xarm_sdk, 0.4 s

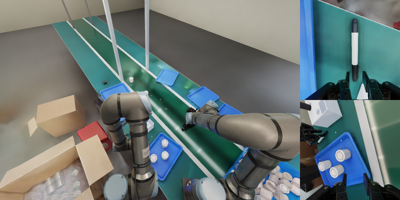R 424 -214 208, -21 48 -85, 34 -78 -53, 37. L 402 132 37, 14 -9 -99, 51 86 -1, 29. Camera -45 71 1126, 65 1 -76, 3 -100 1
right.set_servo_cartesian([424.2, -214.3, 208.2, -148.1, 0.1, 23.7])
right.set_gripper_position(356)
left.set_servo_cartesian([402.4, 132.0, 37.1, -179.7, 9.9, 149.2])
left.set_gripper_position(285)

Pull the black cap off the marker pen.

right.set_servo_cartesian([424.5, -214.3, 208.3, -148.1, 0.0, 23.7])
right.set_gripper_position(353)
left.set_servo_cartesian([403.0, 131.3, 31.1, -179.7, 9.9, 149.4])
left.set_gripper_position(288)
